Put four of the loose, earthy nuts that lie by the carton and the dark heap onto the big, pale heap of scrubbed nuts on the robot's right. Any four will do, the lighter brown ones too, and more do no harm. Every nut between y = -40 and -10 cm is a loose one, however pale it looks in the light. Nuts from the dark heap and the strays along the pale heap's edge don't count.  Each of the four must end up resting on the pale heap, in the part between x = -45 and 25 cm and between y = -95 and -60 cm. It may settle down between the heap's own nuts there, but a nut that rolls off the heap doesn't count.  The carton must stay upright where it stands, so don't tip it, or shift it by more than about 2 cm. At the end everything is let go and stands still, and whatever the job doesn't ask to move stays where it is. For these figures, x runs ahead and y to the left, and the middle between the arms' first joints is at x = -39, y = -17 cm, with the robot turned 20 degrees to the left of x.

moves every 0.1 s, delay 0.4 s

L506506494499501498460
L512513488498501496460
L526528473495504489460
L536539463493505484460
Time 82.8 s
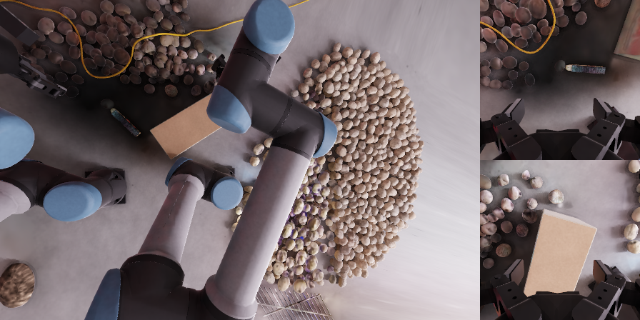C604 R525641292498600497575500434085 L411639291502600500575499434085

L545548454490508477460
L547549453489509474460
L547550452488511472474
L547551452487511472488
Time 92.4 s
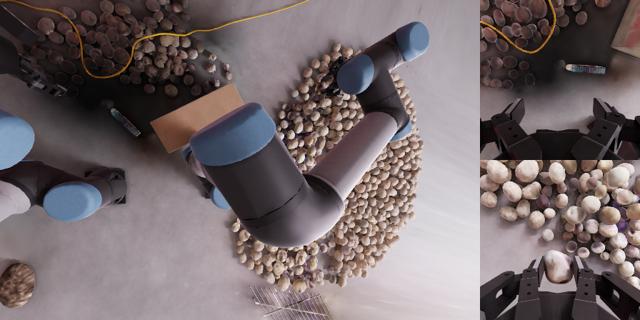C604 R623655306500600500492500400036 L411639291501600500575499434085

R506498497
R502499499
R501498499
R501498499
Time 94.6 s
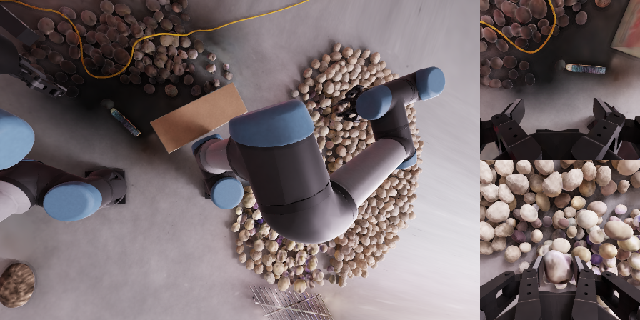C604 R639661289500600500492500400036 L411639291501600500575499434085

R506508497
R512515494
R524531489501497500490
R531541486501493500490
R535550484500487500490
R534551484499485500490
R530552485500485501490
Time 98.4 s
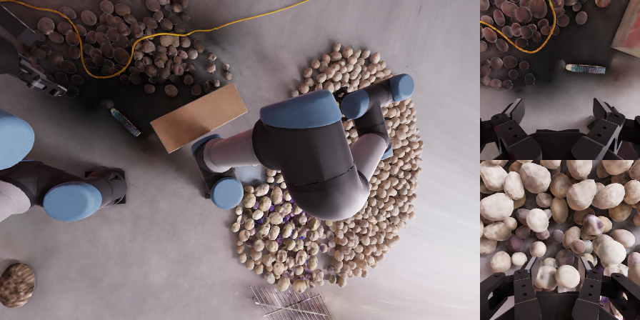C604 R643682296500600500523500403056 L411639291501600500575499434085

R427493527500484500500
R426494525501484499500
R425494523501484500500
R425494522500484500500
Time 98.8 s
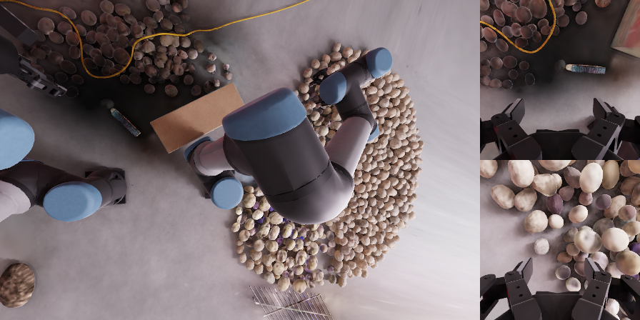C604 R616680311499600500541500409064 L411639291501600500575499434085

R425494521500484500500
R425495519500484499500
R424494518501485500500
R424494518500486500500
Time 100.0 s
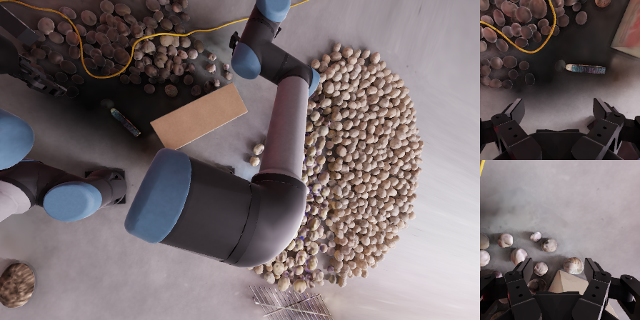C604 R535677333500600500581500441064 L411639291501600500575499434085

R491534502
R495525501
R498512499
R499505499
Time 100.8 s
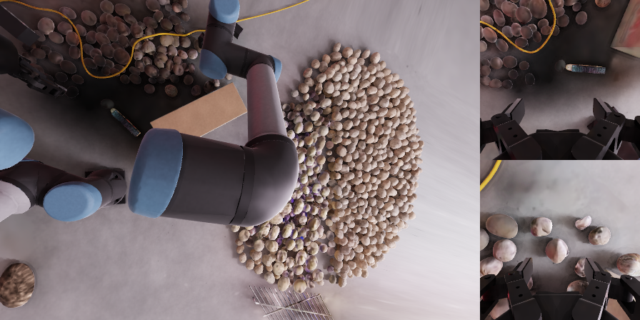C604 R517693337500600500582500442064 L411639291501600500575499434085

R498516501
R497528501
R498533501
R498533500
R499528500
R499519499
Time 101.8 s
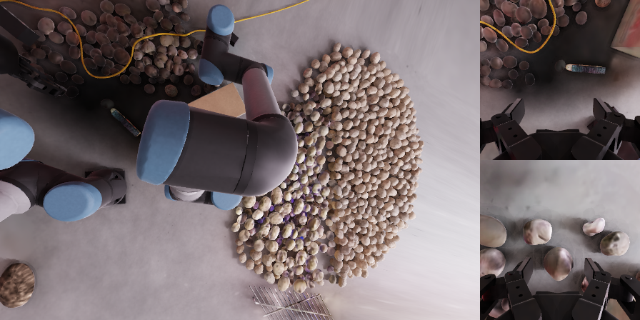C604 R516708338500600500582500442064 L411639291501600500575499434085

R499501499500500500460
R499501499500500500461
R499501499500500500461
R499490499500500500461
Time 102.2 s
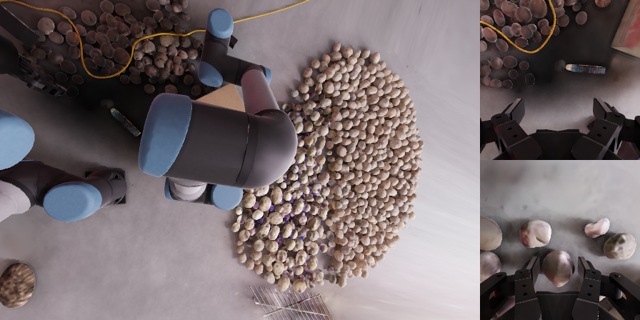C604 R516710338500600500582500442039 L411639291501600500575499434085

R499480499
R507457499
R516442499
R539439498501505500490
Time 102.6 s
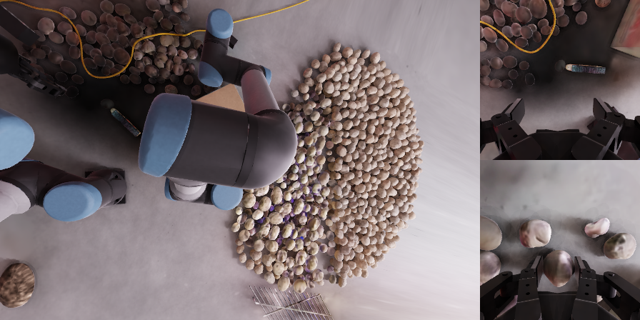C604 R516710338500600500582500442039 L411639291501600500575499434085

R555449497501510500490
R571467496501518500490
R575476496500522500490
R580488495500528500490
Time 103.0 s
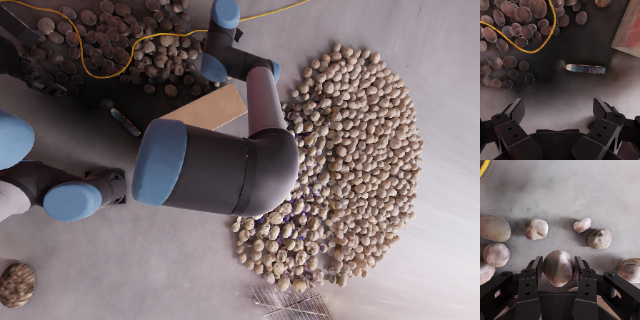C604 R521692337500600500581500442039 L411639291501600500575499434085

R580492495500531500490
R581496495501534500490
R580497495500535500490
R581498494500537500490
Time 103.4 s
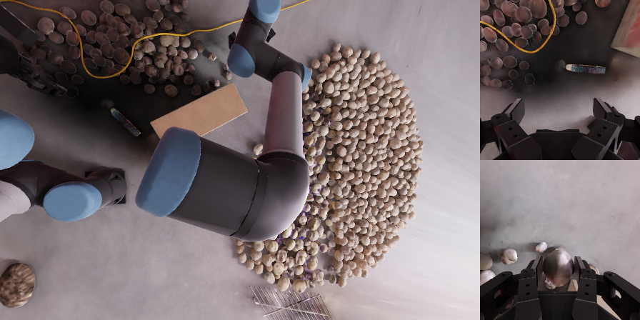C604 R547683335500600500564500423039 L411639291501600500575499434085

R581499493500538500490
R581499491500539500490
R580498490500538500490
R579498487500538500490
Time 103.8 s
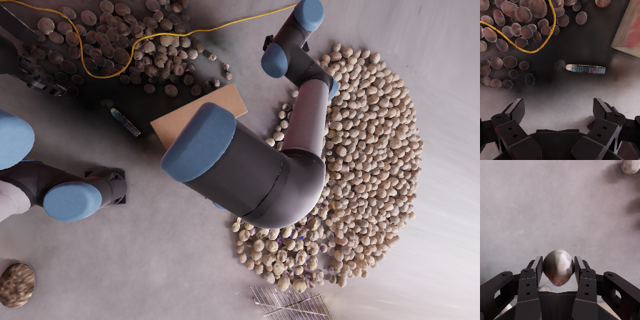C604 R576682334500600500525500403039 L411639291501600500575499434085

R579499484500536500490
R578500479500535500490
R578499476500533500490
R574499469500530500490
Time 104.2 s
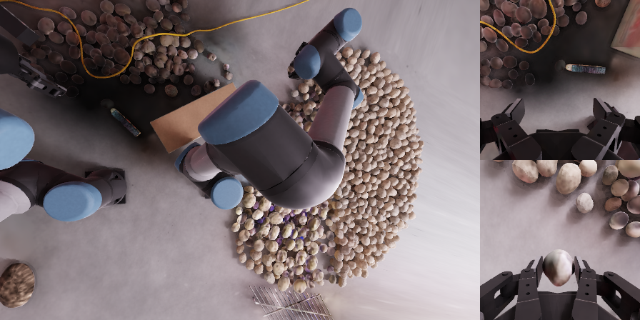C604 R605682331500600500477500403039 L411639291501600500575499434085

R571499463500527500490
R562502451500521500490
R556504444500516500490
R546517445500508500490
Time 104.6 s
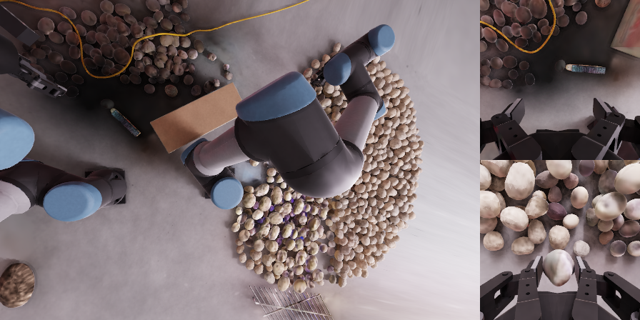C604 R632682323500600500439500420039 L411639291501600500575499434085

R540530452500504500490
R524540469
R513541483
R503533495
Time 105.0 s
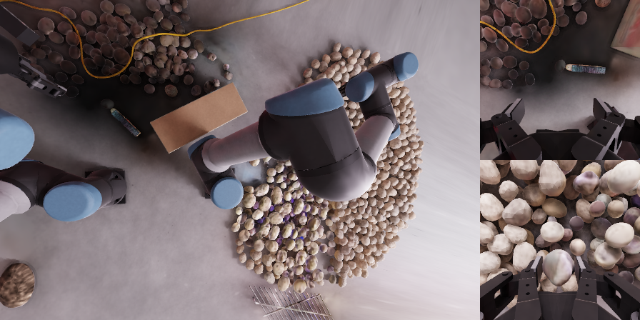C604 R653683305500600500424500435039 L411639291501600500575499434085

R502524497
R501512498
R501506498
R501501499
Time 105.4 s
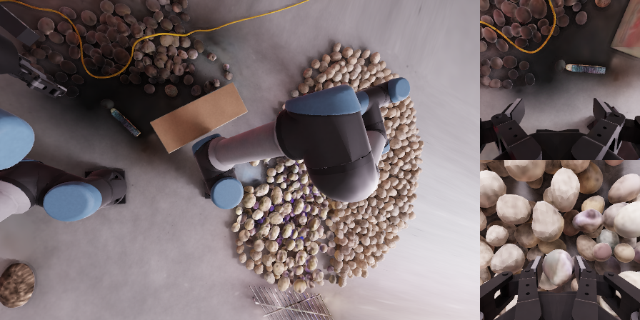C604 R660697297500600500423501436039 L411639291501600500575499434085

hold
hold
R500500499500500501514
R500500499500500500514
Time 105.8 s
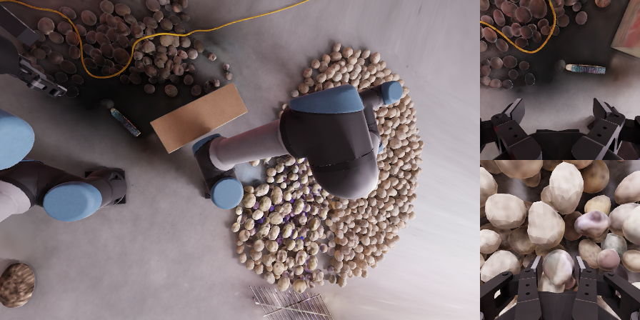C604 R660700297500600500423500436039 L411639291501600500575499434085

R500498500500500500514
R501497500500500500509
R500491500
R500487500
R497472504
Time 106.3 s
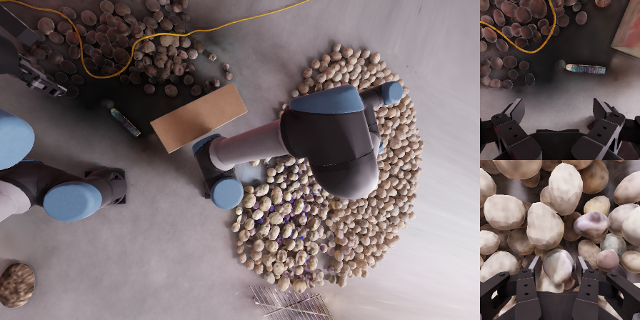C604 R660700297500600500423500436053 L411639291501600500575499434085

R495460507
R482455520500496499500
R471460531500493499500
R459474541500484499500
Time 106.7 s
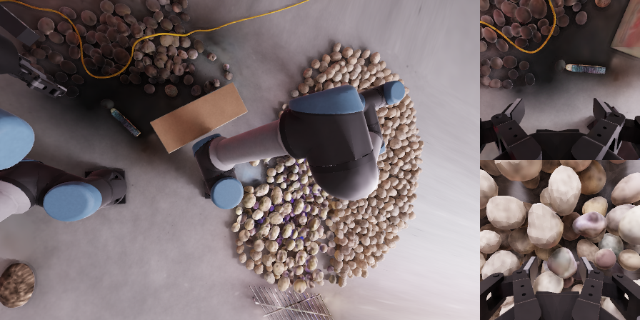C604 R660697297499600500423499436053 L411639291501600500575499434085

R456484542500479500500
R450493538500471500510
R447494533501468500510
R442495526501463500509
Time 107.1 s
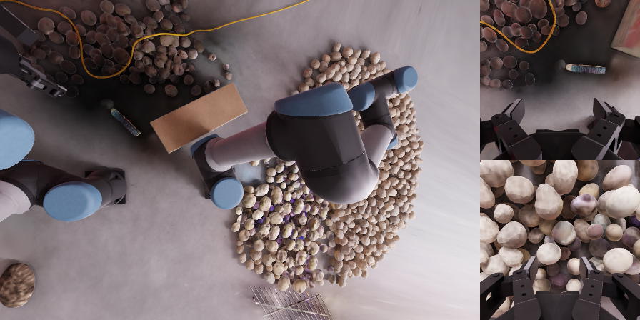C604 R651684306500600500428500430053 L411639291501600500575499434085

R440495523501462500500
R438495518500459499500
R438495516500458499500
R438495513500457499500
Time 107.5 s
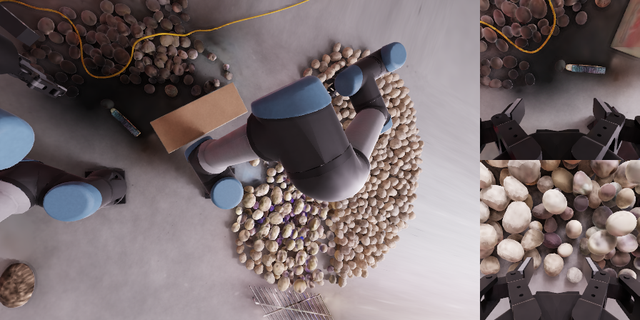C604 R632683318499600500461500408062 L411639291501600500575499434085

R438495513500457500500
R437495511501457500500
R437496510501456500500
R437496508501458500500
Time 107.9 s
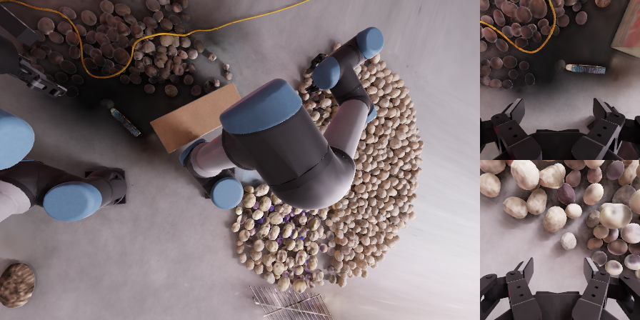C604 R610682323500600500512500401062 L411639291501600500575499434085

R437496508500459499500
R436496507500463499500
R436496507500465499500
R437498507500469500500
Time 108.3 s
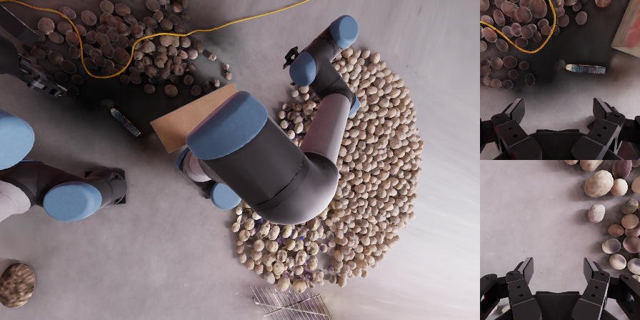C604 R588681326499600500561501421062 L411639291501600500575499434085

R437499507500471500500
R437504506500480500500
R437506506501486500500
R445514506501495500500
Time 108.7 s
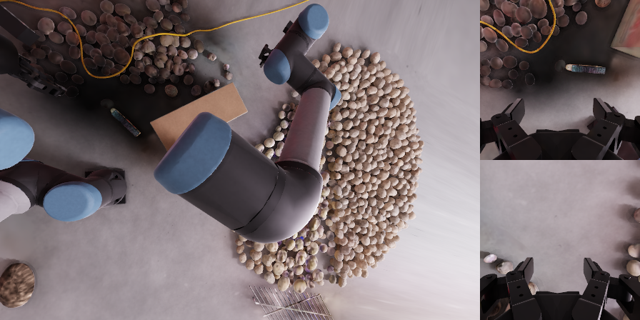C604 R566680329500600500589500455062 L411639291501600500575499434085

R452518505
R469524503
R481526501
R493522500
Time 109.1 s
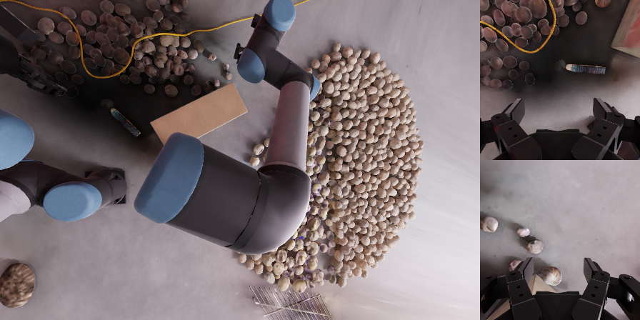C604 R544683331500600500597500474062 L411639291501600500575499434085

R496517500
R498508500
R498504499
hold
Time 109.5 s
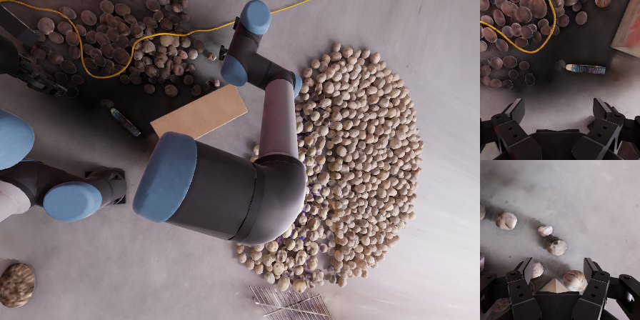C604 R536692332500600500596500474062 L411639291501600500575499434085

hold
hold
hold
hold
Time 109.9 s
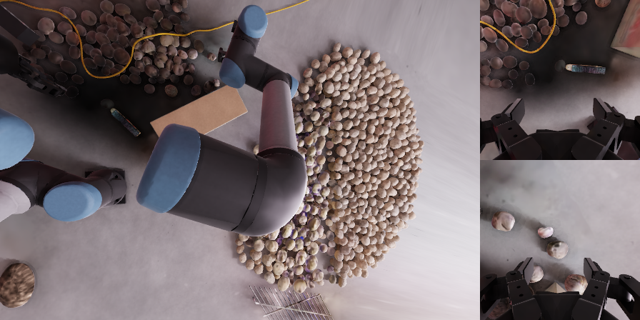C604 R535694332500600500596500474062 L411639291501600500575499434085

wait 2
R500507501
R499515501
R499527501
R499533501
R500533501
R500528501
R500519500
R500514500
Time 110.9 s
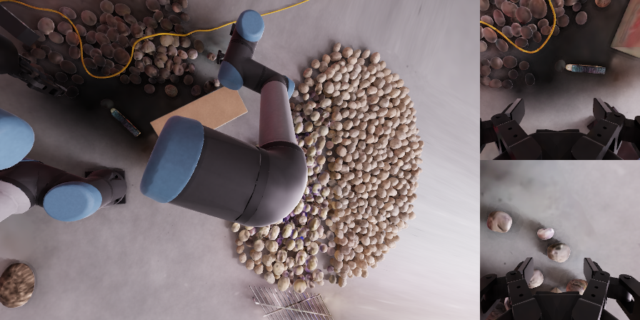C604 R535701332500600501596500474062 L411639291501600500575499434085

R500508500499500500460
R500505500499500500460
R500502500500500500460
R500501500500500500460
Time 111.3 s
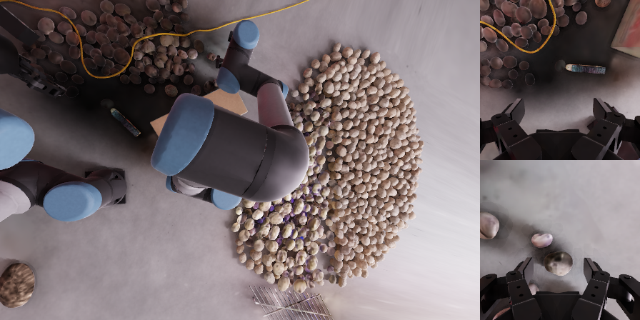C604 R535709332500600501596500474062 L411639291501600500575499434085

R500501500500500500466
R500501500500499500466
R500501500500499500466
hold
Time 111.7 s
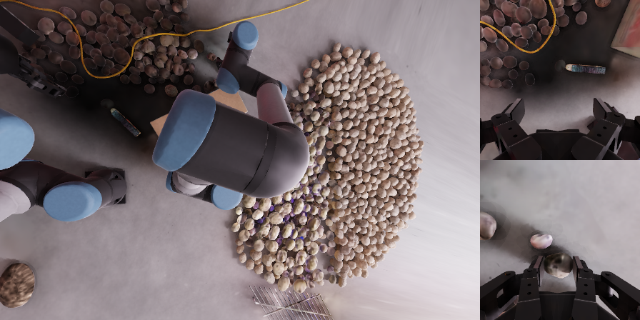C604 R535710332500600500596500474035 L411639291501600500575499434085

hold
hold
R500492500
R500482500
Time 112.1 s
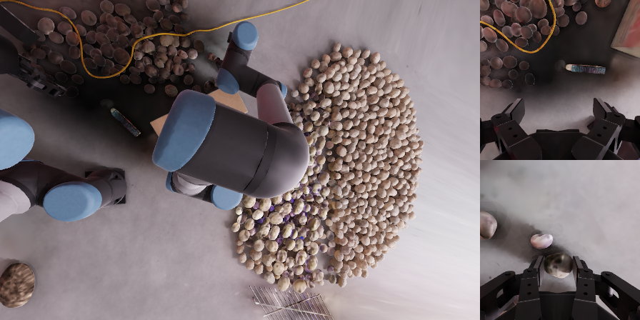C604 R535710332500600500597500474035 L411639291501600500575499434085

R506460499
R512445498
R532440493501506500490
R546446489501511500490
R563459484501517500490
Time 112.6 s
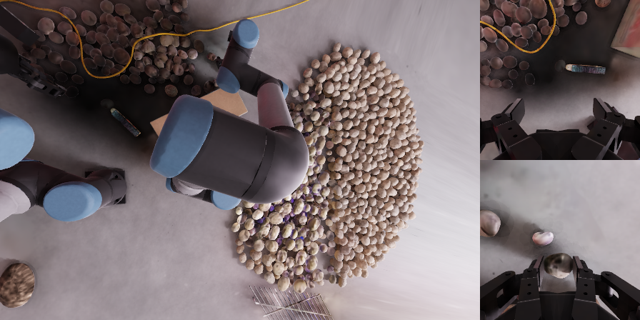C604 R535705332500600499597500474035 L411639291501600500575499434085

R567468483500519500490
R573480481500523500490
R574486482500525500490
R575490481501528499490
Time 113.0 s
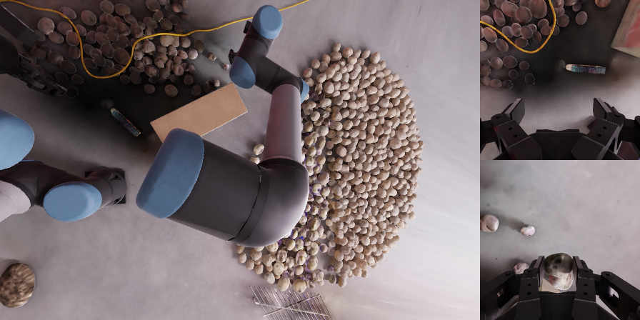C604 R549685328499600500593500464035 L411639291501600500575499434085

R574491481500528499490
R574493480500529499490
R574494480500528500490
R575494480500528500490
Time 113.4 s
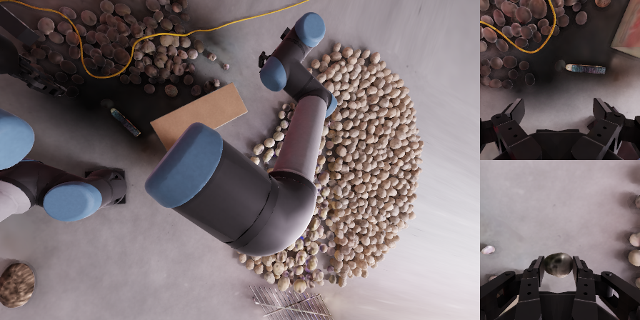C604 R575680321499600500578500438035 L411639291501600500575499434085

R575493480500527500490
R575496480500525500490
R574499479500523500490
R573507479500518500490
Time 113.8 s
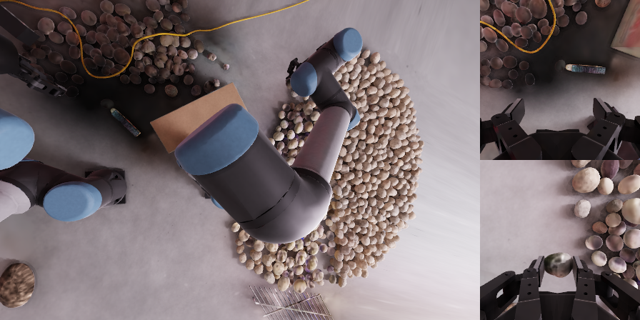C604 R602678315500600500552500414035 L411639291501600500575499434085

R573513480500516500490
R561527483500509500490
R550537487500504500490
R528542492
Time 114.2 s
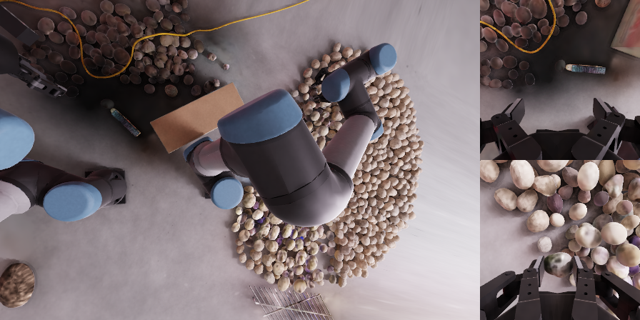C604 R625677309500600500528500404035 L411639291501600500575499434085

R516539495
R504529498
R502522499
R501510499
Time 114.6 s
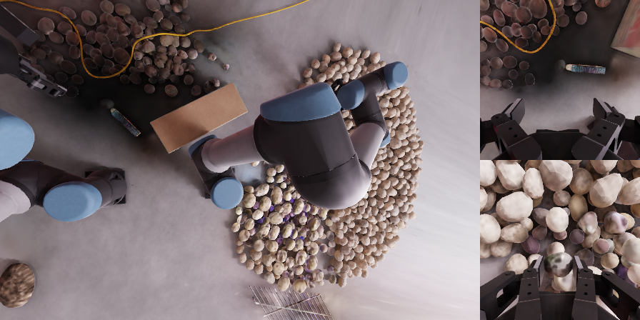C604 R647689303499600500518500402035 L411639291501600500575499434085

R501505499
hold
hold
hold
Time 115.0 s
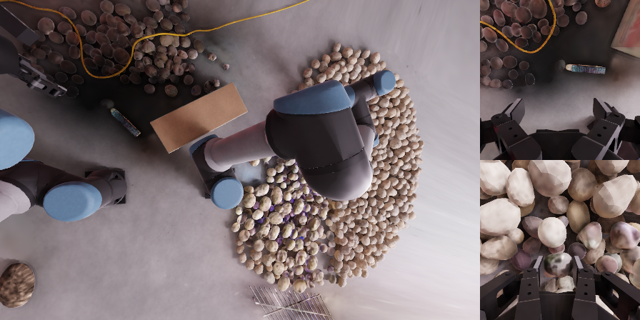C604 R647698303499600500518500402035 L411639291501600500575499434085

hold
R500500499500500500514
R500499500500500500514
R500498500500500500514
R501497500500500500509
R500488500
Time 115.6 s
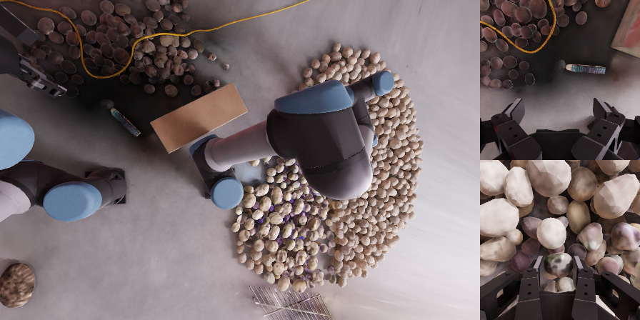C604 R647698303499600500518500402035 L411639291501600500575499434085

R501479500
R489459505
R477446510
R454448519500501499500
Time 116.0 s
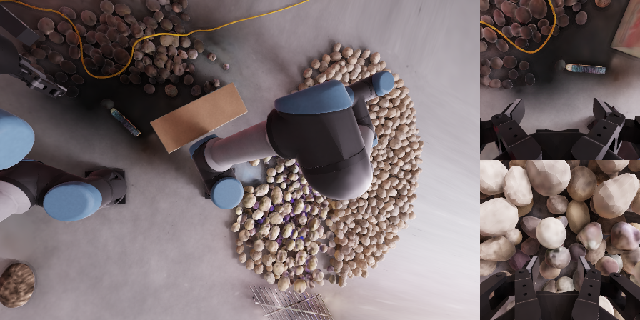C604 R647698303499600500518500402048 L411639291501600500575499434085

R440460524500502499500
R428478528500503499500
R426486528501503499500
R425495529501503500500
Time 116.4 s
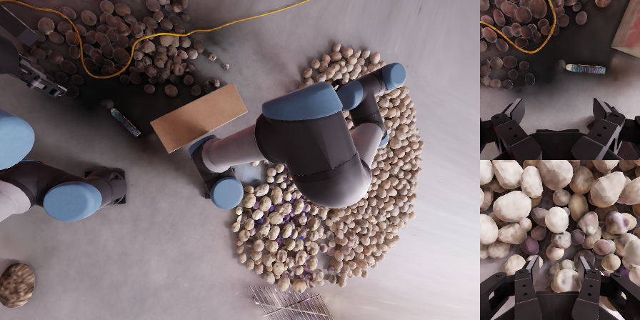C604 R640682305499600500518500402048 L411639291501600500575499434085

R425497529501504500500
R425499529500504500500
R424499529500504499500
R424499529500504499500
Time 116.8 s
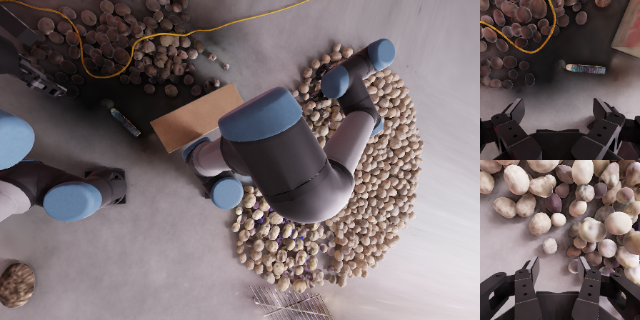C604 R614677315500600500514500401048 L411639291501600500575499434085

R424499529500505499500
R425499528500504500500
R425500528501504500500
R425500528501504500500
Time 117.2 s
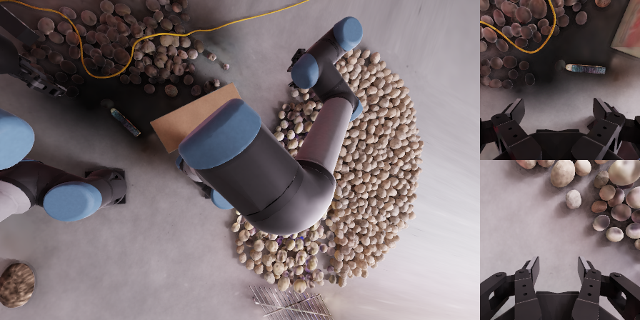C604 R587678325500600500509500400048 L411639291501600500575499434085

R424500528501504500500
R424502528
R424505528500502500500
R427512528
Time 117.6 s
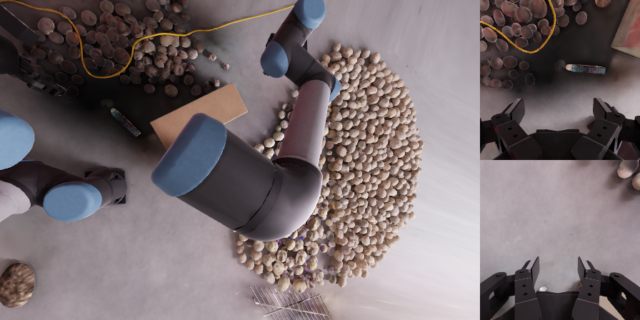C604 R560678334500600500503500400048 L411639291501600500575499434085

R430517527
R447526521
R462532515
R483530507
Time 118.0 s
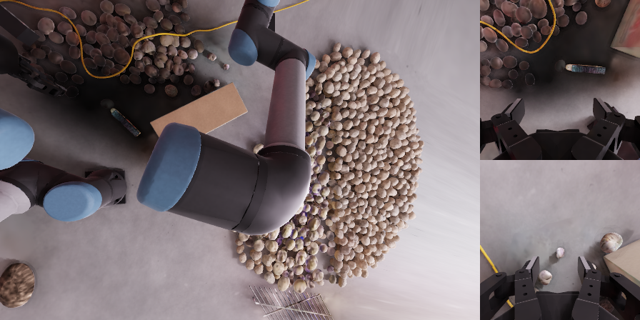C604 R533680344500600500500500400048 L411639291501600500575499434085

R492523503
R498511500
R499505500
hold
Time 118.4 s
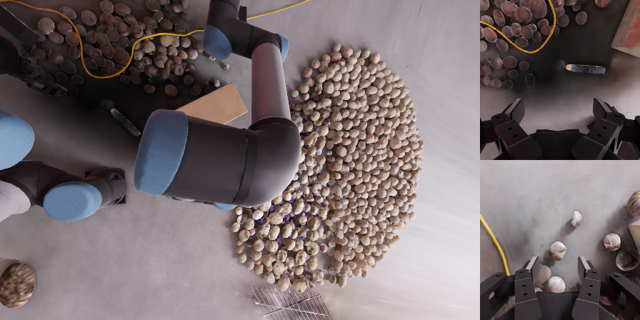C604 R518689349500600500500500400048 L411639291501600500575499434085

hold
R498508500500496500510
R498515500500491500510
R498526500500482500510
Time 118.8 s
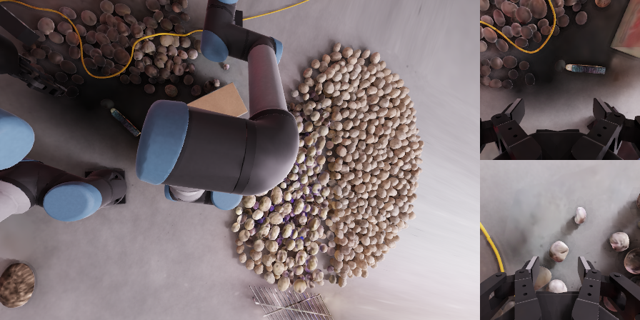C604 R518694350500600500500500400048 L411639291501600500575499434085

R499532500500477500500
R499531500500482500500
R499526500500491500500
R499517499
R499513499
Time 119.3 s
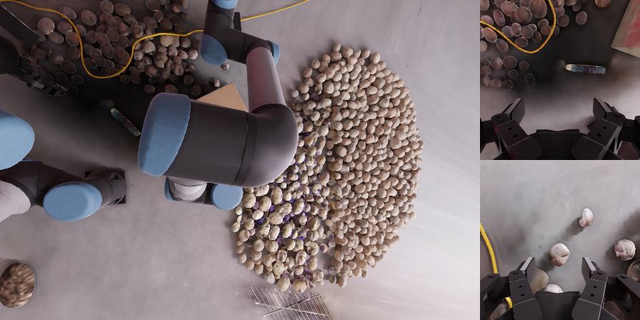C604 R517701350500600500518500402058 L411639291501600500575499434085

R499506500500500500460
R499503500500500500460
R499501500500500500460
R499500500500500500460
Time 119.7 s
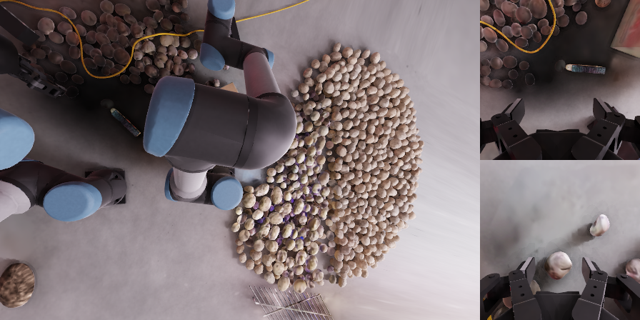C604 R517709350500600500526500403058 L411639291501600500575499434085

R499498499500500500468
R499499500500500500468
R499499500500500500468
hold
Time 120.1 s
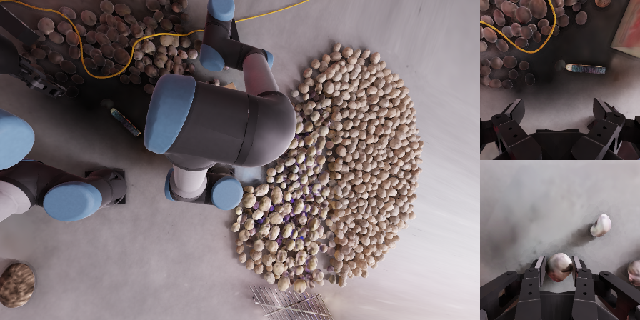C604 R517710350500600500526500403032 L411639291501600500575499434085

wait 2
R499488500
R499478500
R507455497
R514441495
R535439486
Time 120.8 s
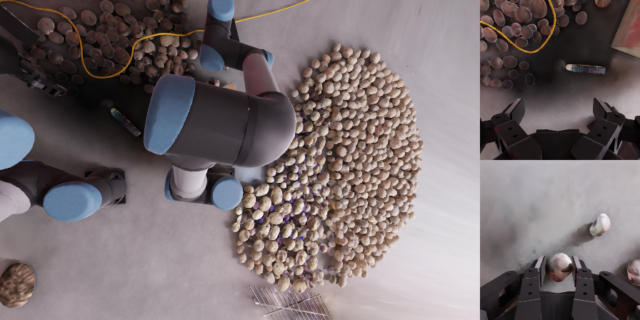C604 R517709349500600500526500403032 L411639291501600500575499434085

R549448480
R565465472
R568474470
R572487468
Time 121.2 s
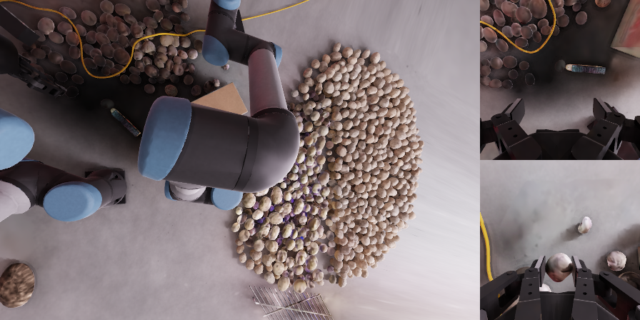C604 R521691347500600500526500403032 L411639291501600500575499434085

R573491468
R573496467500501500490
R573496466
R572496466
